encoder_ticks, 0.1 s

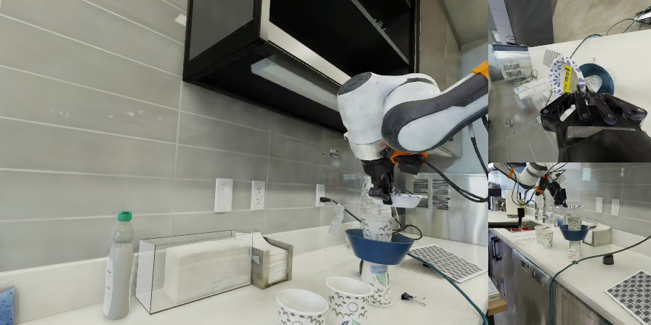R joints -12 -14 7 -128 -50 113 15, 487 -203 291, 5 -73 -69, -2 69 -73, 13. Camera 237 531 316, 75 -65 7, -66 -75 6
1915,1888,2130,591,1483,3333,2224,13

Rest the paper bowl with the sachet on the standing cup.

1919,1954,2147,660,1483,3289,2253,13
